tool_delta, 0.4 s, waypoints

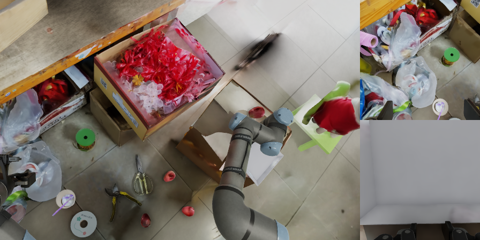R 653 1178 457, 0 100 0, -72 0 -70, 35. L -279 923 188, -5 88 48, 99 0 11, 87. Camera 1525, 23 89 40, 97 -25 0

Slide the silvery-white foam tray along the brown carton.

R526495499500500507499
